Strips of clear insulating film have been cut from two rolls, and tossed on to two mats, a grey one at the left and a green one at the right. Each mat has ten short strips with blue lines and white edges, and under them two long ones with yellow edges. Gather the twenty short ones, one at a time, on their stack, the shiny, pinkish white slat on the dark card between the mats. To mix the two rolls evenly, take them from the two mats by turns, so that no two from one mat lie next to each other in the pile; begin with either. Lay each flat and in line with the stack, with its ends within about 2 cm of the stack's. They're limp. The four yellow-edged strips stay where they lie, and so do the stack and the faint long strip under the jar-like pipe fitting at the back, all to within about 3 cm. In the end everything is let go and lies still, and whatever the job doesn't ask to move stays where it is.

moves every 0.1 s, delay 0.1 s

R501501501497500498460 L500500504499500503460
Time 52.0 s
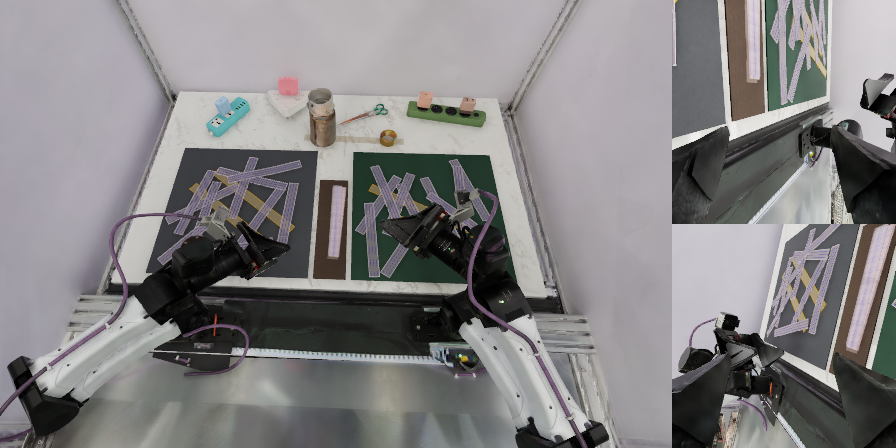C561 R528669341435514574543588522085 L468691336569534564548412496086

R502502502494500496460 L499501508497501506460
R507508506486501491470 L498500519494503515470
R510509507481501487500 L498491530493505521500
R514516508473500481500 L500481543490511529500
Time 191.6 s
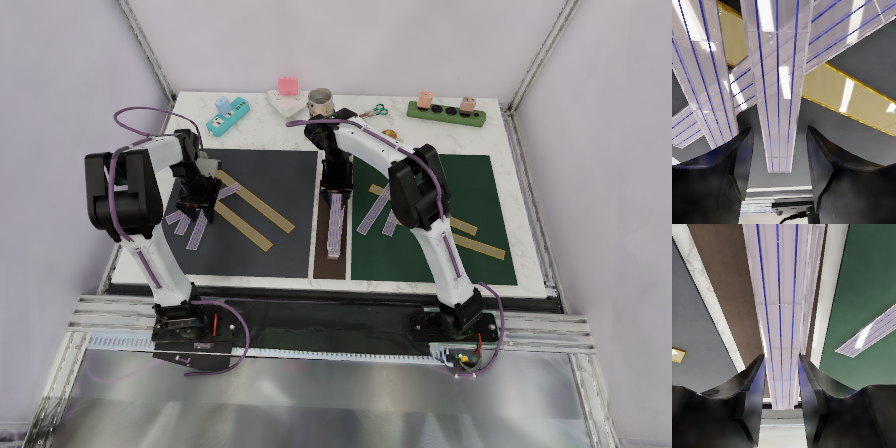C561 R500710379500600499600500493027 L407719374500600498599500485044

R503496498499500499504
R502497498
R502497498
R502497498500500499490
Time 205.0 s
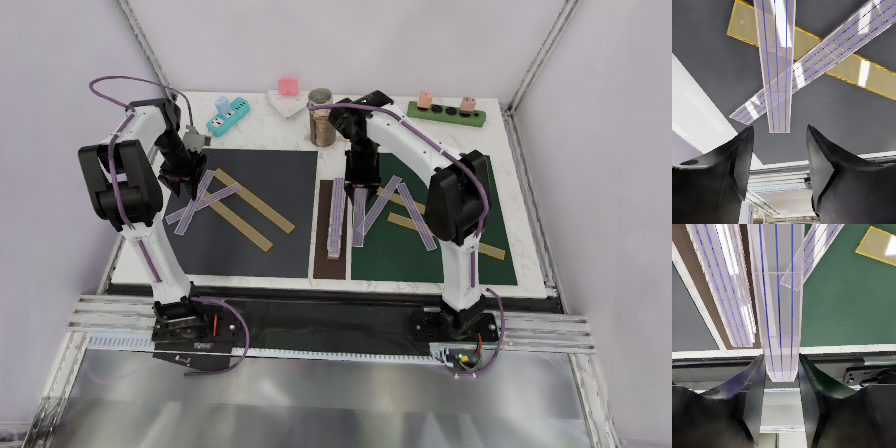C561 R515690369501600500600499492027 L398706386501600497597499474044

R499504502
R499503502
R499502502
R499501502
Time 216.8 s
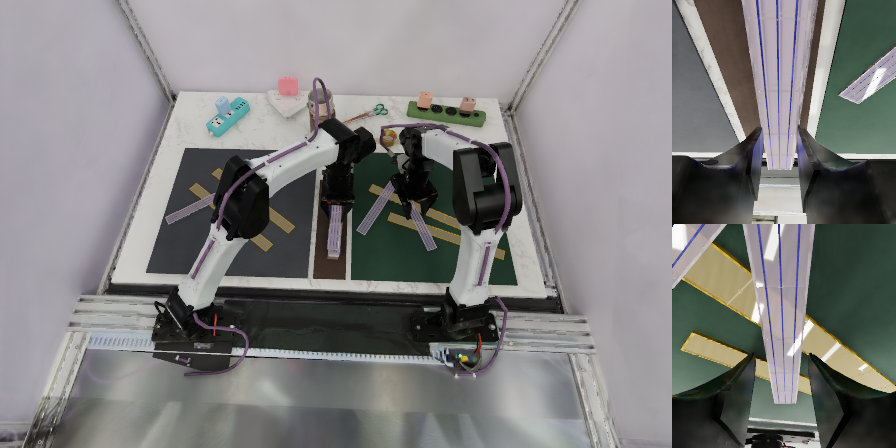C561 R554719378500600498595500530044 L500708369497600497600503493027

R501501502 L501496503
R500501502 L501496502
L499497501501500500490
L497497499
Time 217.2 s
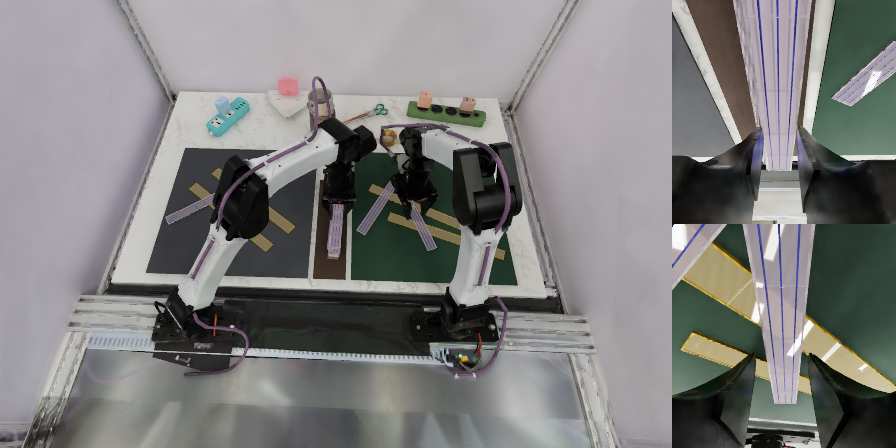C561 R554719378500600498595500530044 L501708370499600499600501493027

L497498498499500501504
L497498498
L497498498
L497499498499500501490
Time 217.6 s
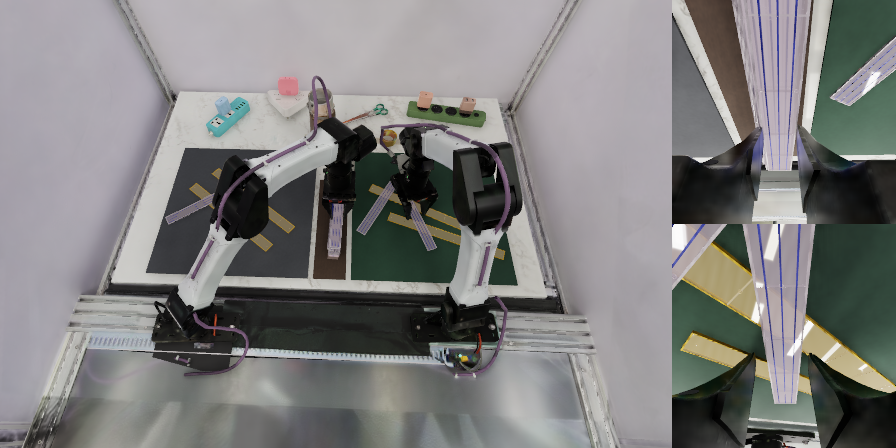C561 R554719378500600498595500530044 L501707370499600499600500493027

L497499499
L498499499499500501504
L498499499
L498499499
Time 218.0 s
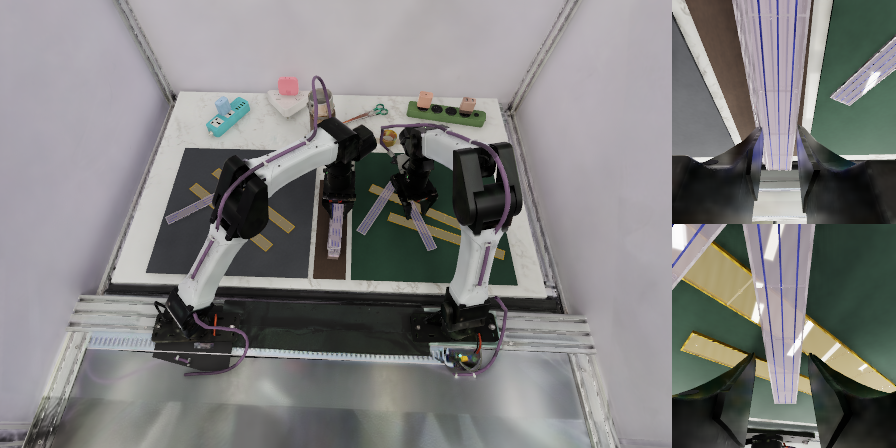C561 R554719378500600498595500530044 L501707369499600499600501493027

L499499500500500500490
hold
L500499501500500500504
hold
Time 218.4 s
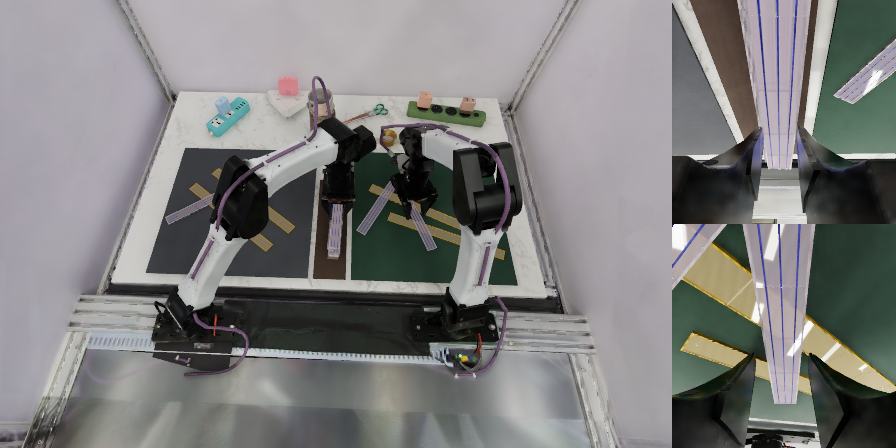C561 R554719378500600498595500530044 L501707369498600498600501493027

R500501501501500500476 L500499501500500500518
R500501501501500500476 L501499501501500499518
R499501501500500501482 L501499502501500499515
R496500499500500502494 L501500502
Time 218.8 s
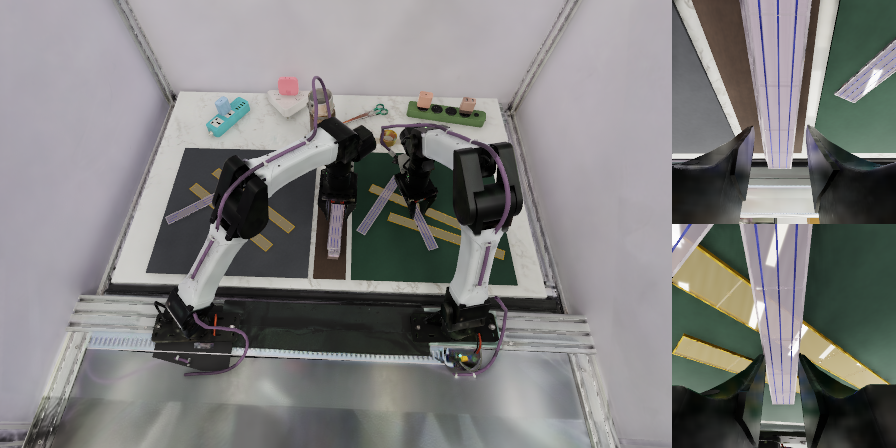C561 R556719378503600499595498530027 L500707369498600498600502493044

R496500499500500502494 L501500502
R496500499500500502494 L501501502
R497500499500500502504 L501501501
R497501499 L501496501
R497500499 L501491500
R497495499 L499481500
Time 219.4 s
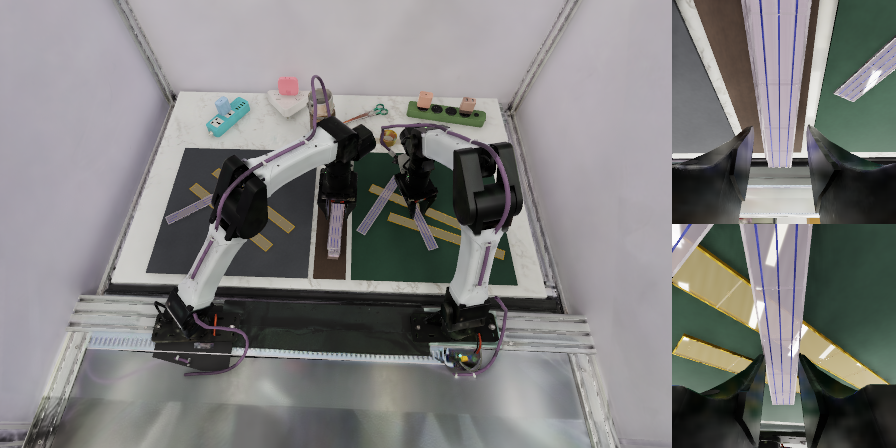C561 R556719378503600499595498530027 L500706369499600498600501493044

R497490499499500502490 L498472501
R497476499499500502504 L485476501499504501500
R497461499 L472485499497507503500
R496441499 L449497499496513505500
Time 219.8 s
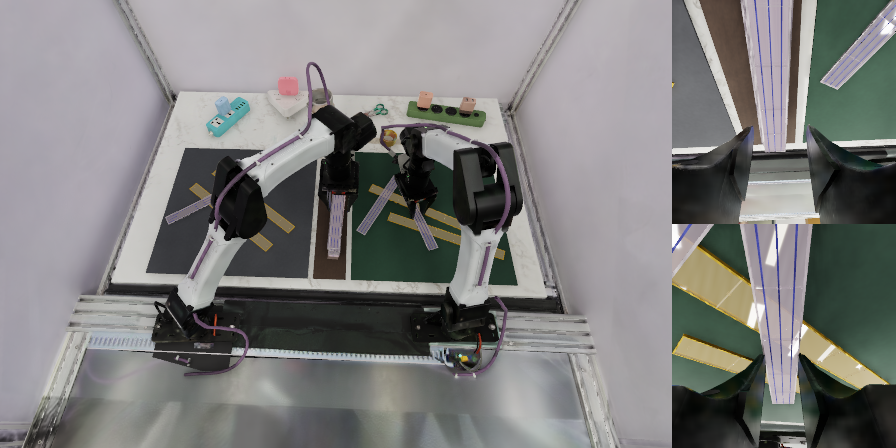C561 R555718379502600500595498530027 L500698372503600502600498492044

R495426496 L434502501496517504500
R487420487498503502500 L421504504497523503500
R478419477497506502500 L419503512500527500500
R459430467496512502500 L418505516501530499500
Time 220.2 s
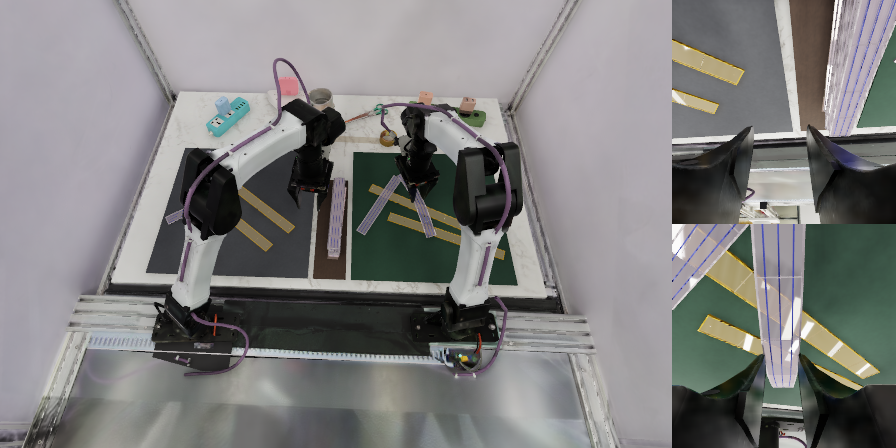C561 R553703384502600503596497528027 L476696372498600497598501479044

R444440462495516502490 L418508516501532499500
R431458458495522501490 L417510515500533500500
R425470457494526501504 L416511514500534500500
R433480461495527501500 L416510514500535500500
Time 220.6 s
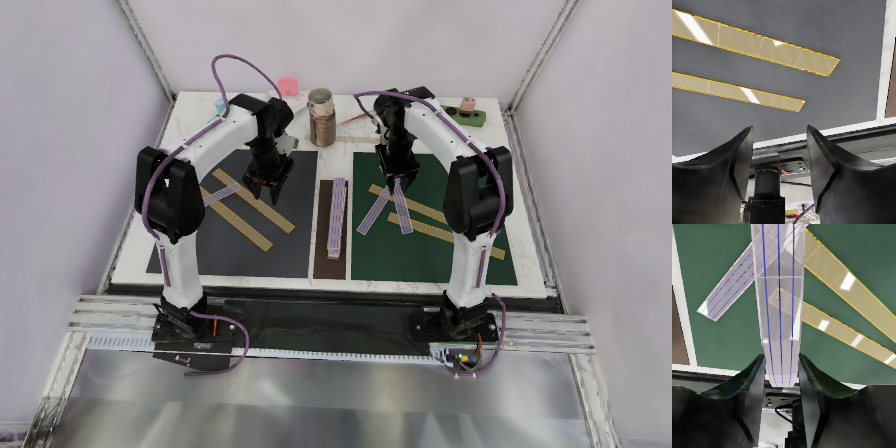C561 R532692378500600504598499517027 L449695377500600498590500457044

R442487467494526500490 L416510514499536500500
R462490475494522499490 L416514514499536500500
R475488480495518499490 L417519513498536501500
R491486485496512499504 L426527510497534501500
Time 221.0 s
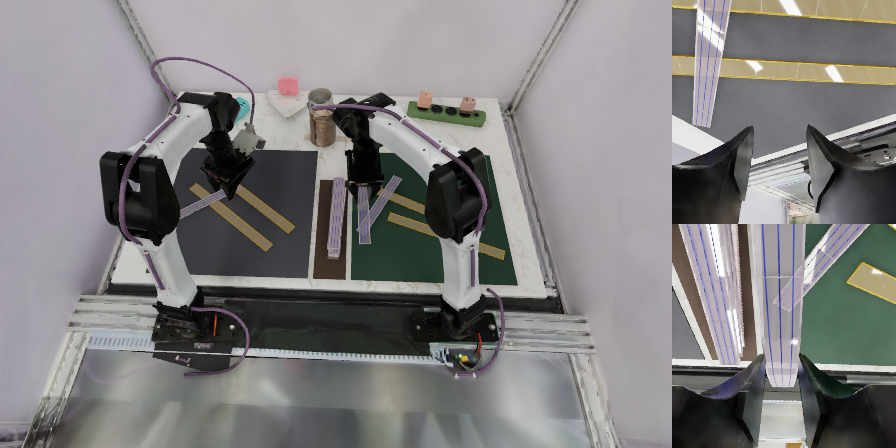C561 R515694373500600502600500499027 L422696381500600500577500436044

R499483486496508499500 L436531510498531500500
R502482487497505499490 L455530508498526499500
R503483488497503499490 L468529507497522499500
R503484487497502499504 L485525505497516499500
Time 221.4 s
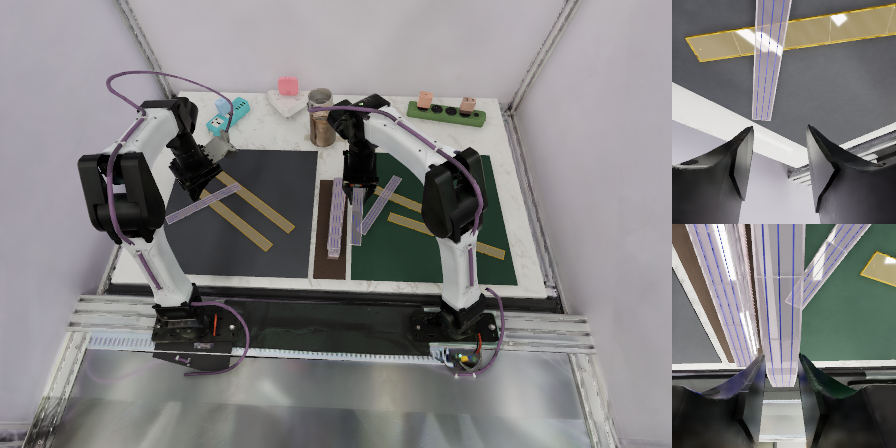C561 R514694372500600502600500493027 L403700384499600502562502421044

R503484487497501499500 L496523502496511499500
R504485488497500499500 L502523498494507498500
R504487489497500499490 L503521496493505498500
R505491491 L504521496493503498500
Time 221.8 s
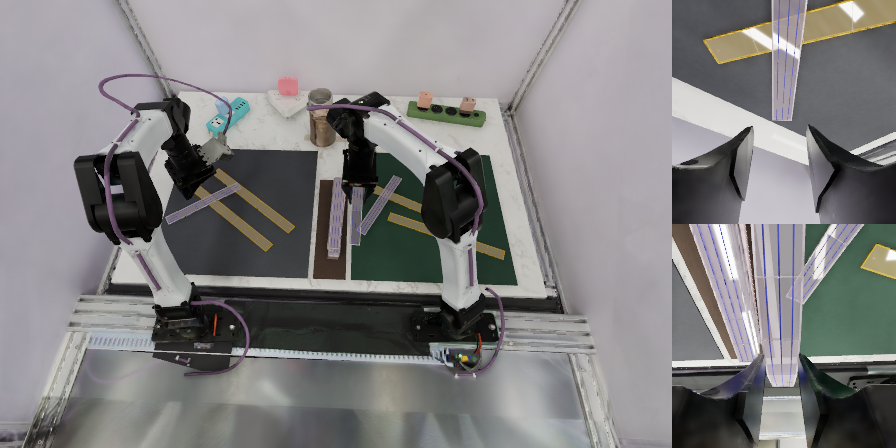C561 R514691371501600501600499492027 L401700385498600504555504417044

R504493493498500500504 L504521496493502498500
R503495496 L504519495494502498500
R501496499 L504513496496501498500
R500496500501500501490 L503505498
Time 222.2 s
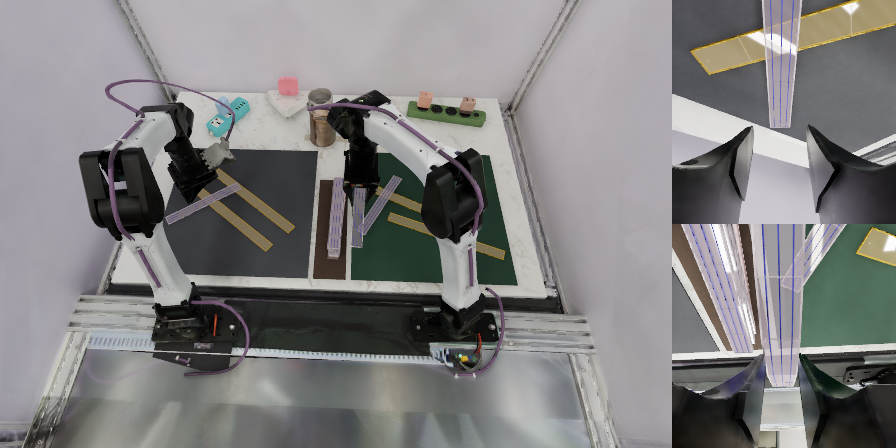C561 R514690369501600498600498492027 L401706384499600497554498416044

R500498501 L503499501
R500500501501500500504 L503499501
R500501501 L503499501
L502499501
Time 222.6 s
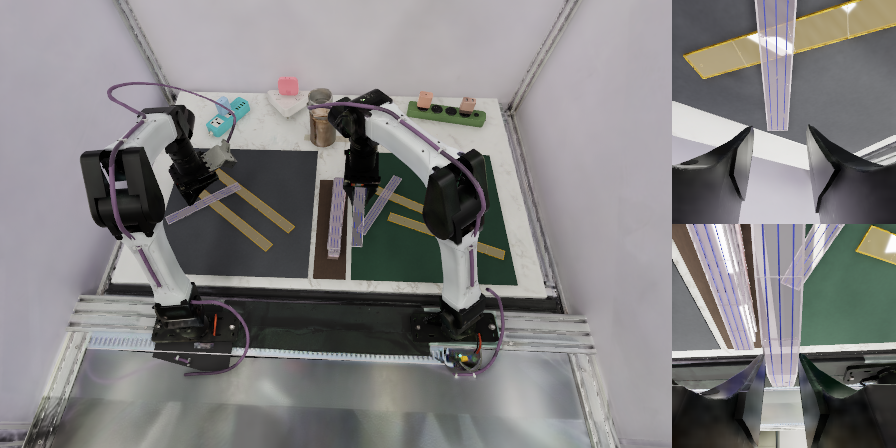C561 R514689369501600499600499492027 L401706384500600498554498416044

R500501501500500500490 L501499501
hold
R500501501500500500504
hold
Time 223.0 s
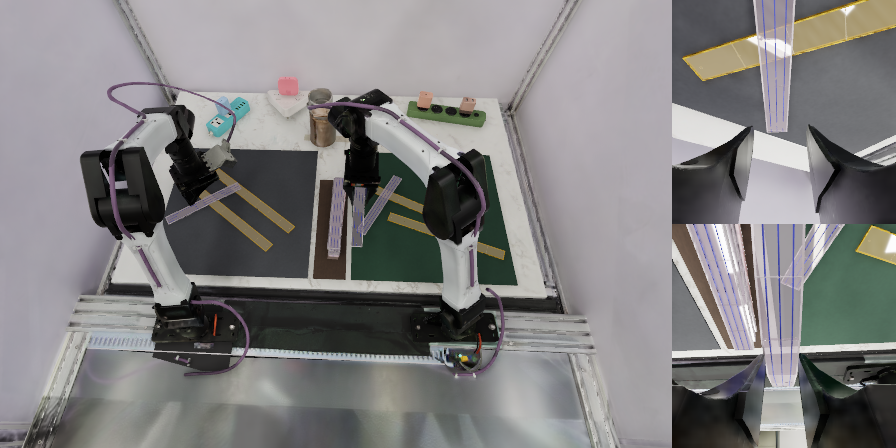C561 R514689369501600499600499492027 L401706384500600498554498416044

hold
R500501501500500500490
hold
R500501501500500500504
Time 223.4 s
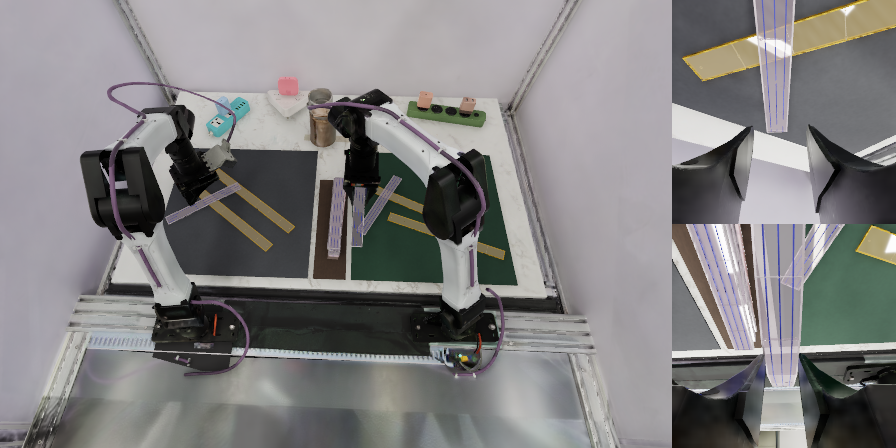C561 R514689369501600499600499492027 L401706384500600498554498416044

hold
hold
R500501501500499500490
R496501503 L500503501
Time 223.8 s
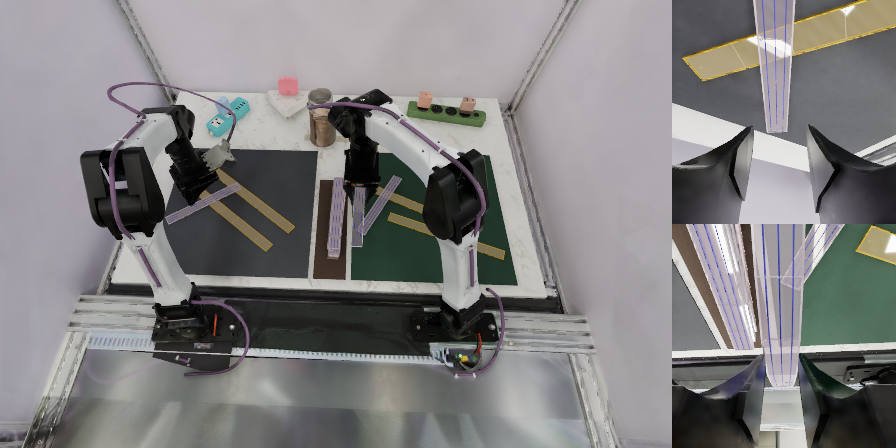C561 R514689369501600499600499492027 L401706384500600498554498416044

R492501504500499500504 L500507501
R480502510 L499516501
R470506514 L499524500
R464516513497499498490 L499530498
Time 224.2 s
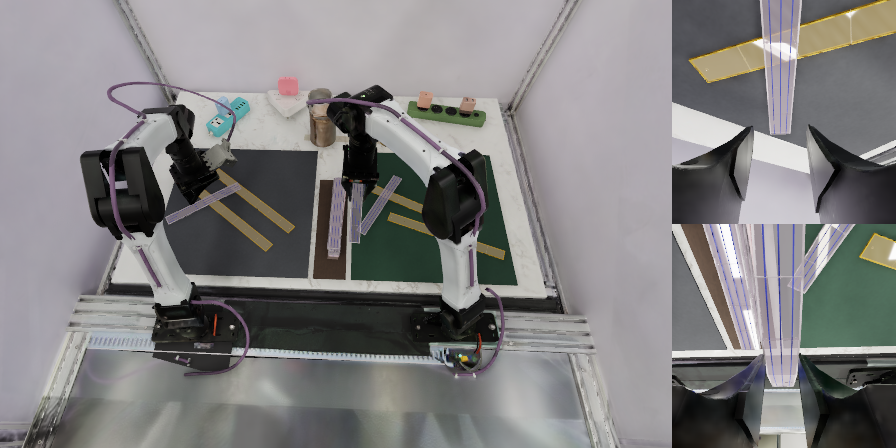C561 R510686373498600503600503493027 L401708385500600500554500416044

R466524510495500496490 L499531498498501500500
R478529503495501496504 L499526499
R487529501496501496500 L499521499
R495531498496502497500 L499516499
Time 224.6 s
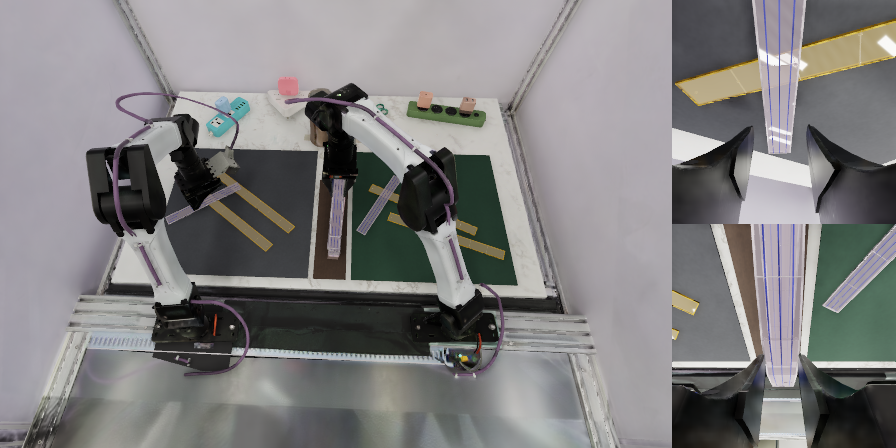C561 R501692376498600501600502494027 L401714385500600499554499416044

R498535498497501497490 L499514497
R498540498497501497490 L499513496
R498539499498501498504 L499513495
R496532501 L499512495
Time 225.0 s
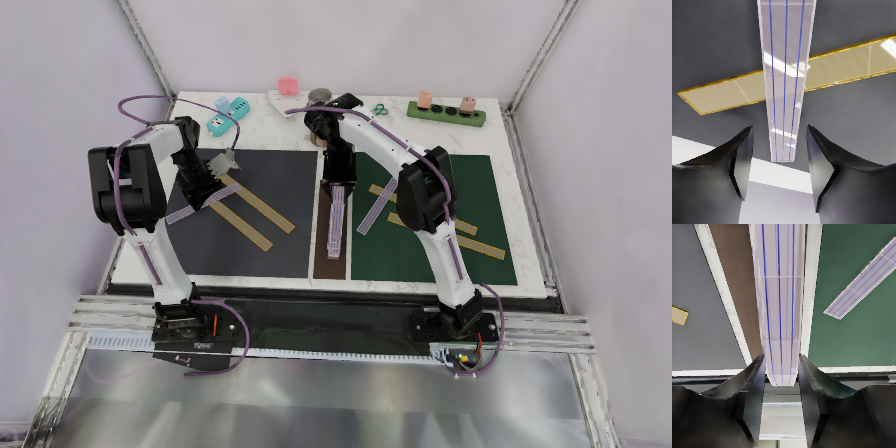C561 R502699375501600499600499493027 L401716386500600500553500416044

R496527501 L499512494
R496520501500501500490 L499511493
R497516500 L499511493
R498513499499500499504 L499510493
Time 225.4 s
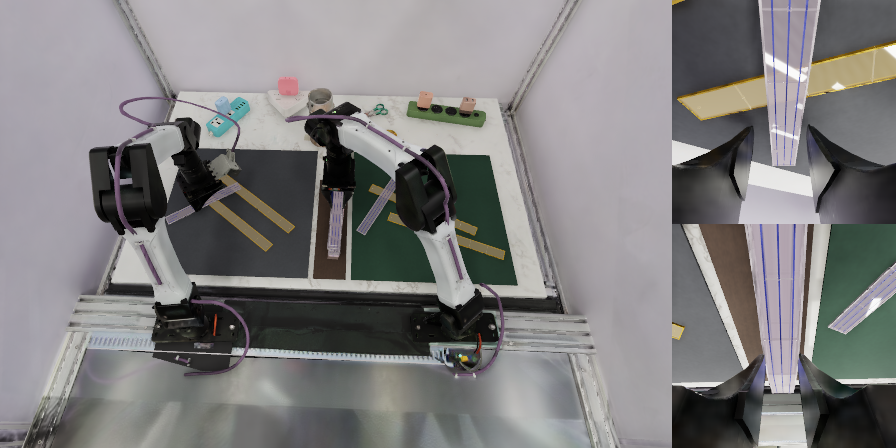C561 R501704376500600500600500493027 L401717386500600500553500415044

R499512498 L499509493
R500511498 L499508493497500500500
R500511497498500498490 L499508493497500500500
R500510497 L499507494
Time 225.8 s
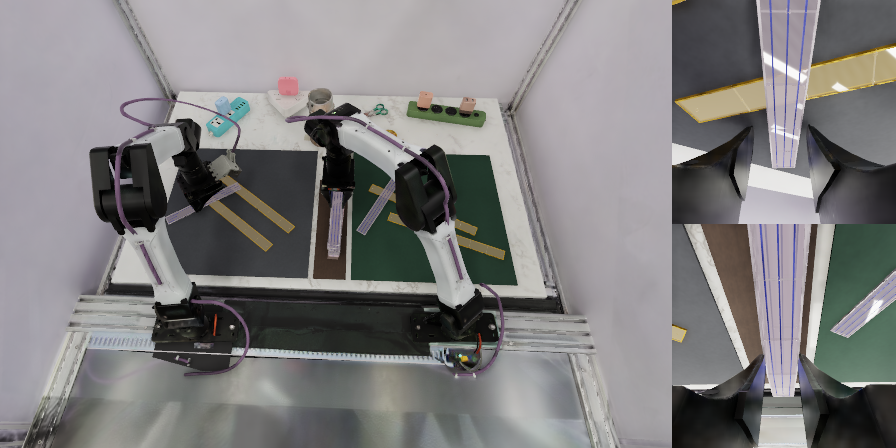C561 R501704376499600500600501493027 L401718385500600499553499415044

R500510497498500498504 L499504496
R500508497 L499501499
R500507498
R501503499500500499490
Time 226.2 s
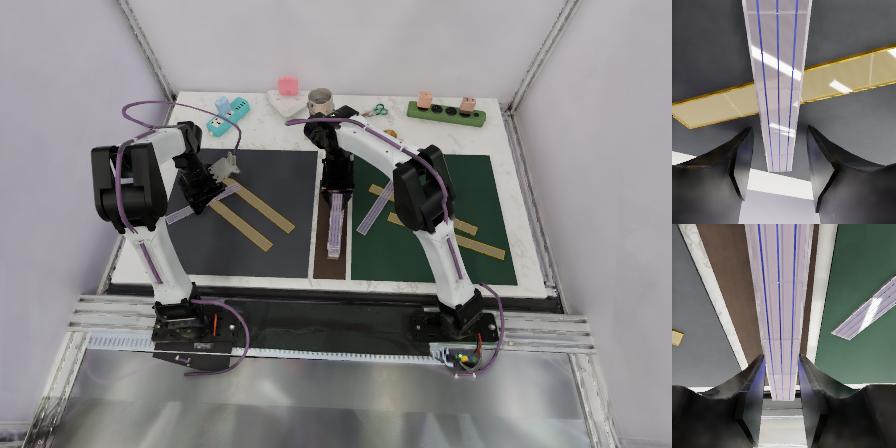C561 R501706375501600499600499493027 L401719385500600498553498415044

hold
R501499501501500500504
R501497501
R500497501
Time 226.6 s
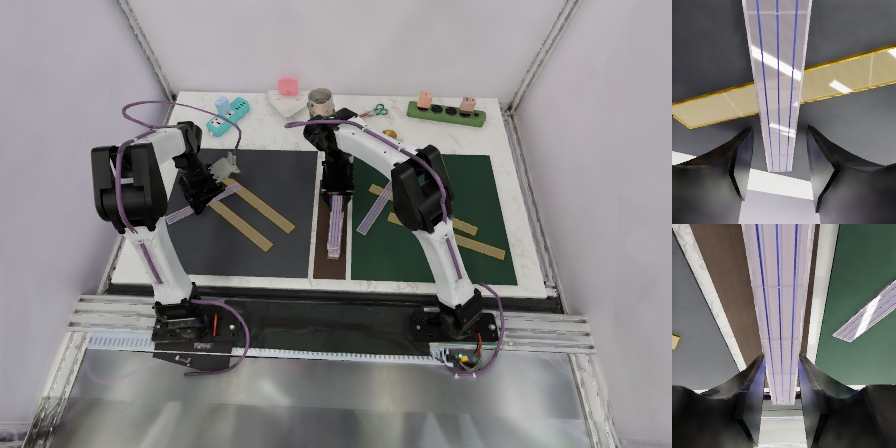C561 R501707375501600498600499493027 L401719385500600498553498415044

R500497501501500500490
R500497501
R500497501501500500504
R500497501
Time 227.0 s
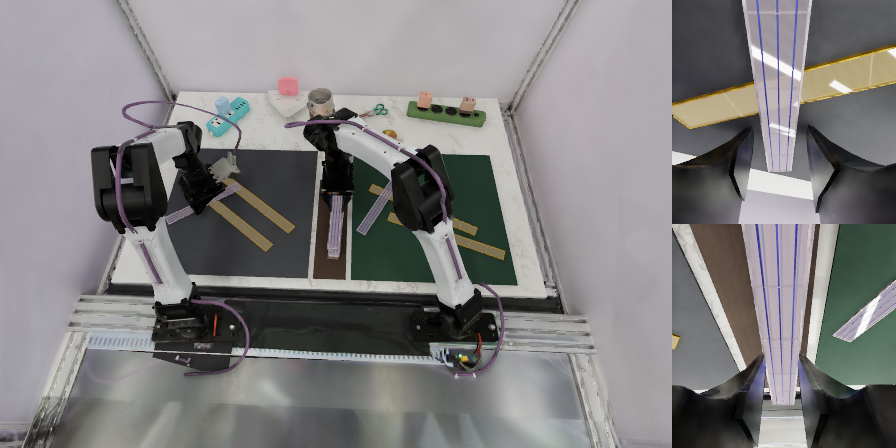C561 R501707375501600498600499493027 L401719385500600498553498415044

R500497501
R500497501501500500490
R500497501
R500497501501500500504
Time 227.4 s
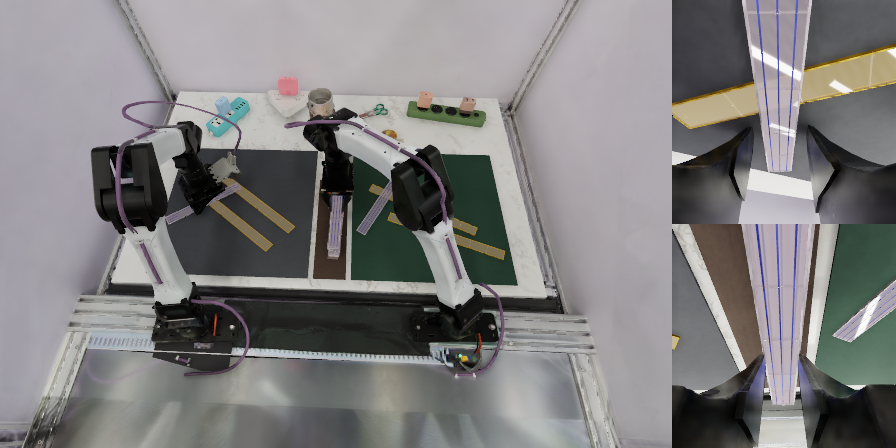C561 R501707375501600498600499493027 L401719385500600498553498415044

R500497501
R500498501500500501490
R500497502
R500498502
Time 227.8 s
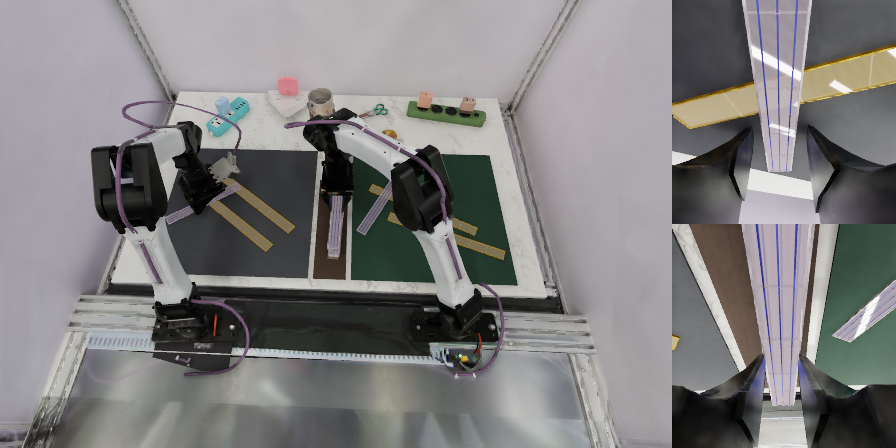C561 R501707375501600498600498493027 L401719385500600498553498415044

R500498501501500501518 L499501499500500500476
R499498502501500501518 L499501499500500501476
R500498501500500501516 L499501498499500500482
R500498501 L500500497499500500494
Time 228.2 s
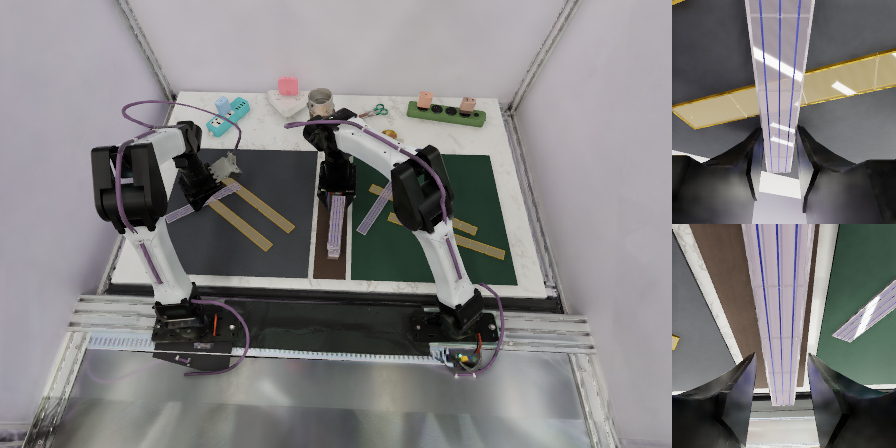C561 R501707375501600498600498493044 L401719386500600500553500415027

R500498501 L500500497499500500494
R499498500 L500500497499500500494
R499498500 L500500497
R499493501 L500500497
R499488501 L500500497
R500478500 L500495497
R504472497499501499500 L500490497
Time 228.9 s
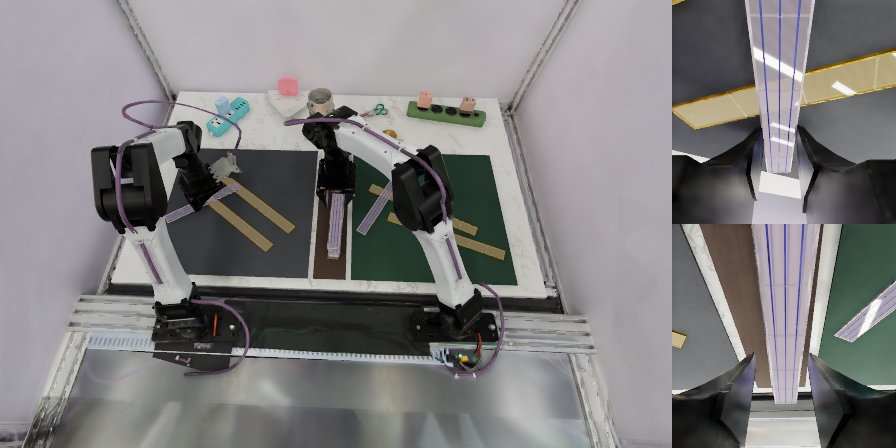C561 R499704377499600501600501493044 L401719386500600500553500415027

R517477498498505498500 L500476497
R528483499497509498500 L500461497
R549493504496517498500 L501441498
R565499509496523498500 L501424506503499501490
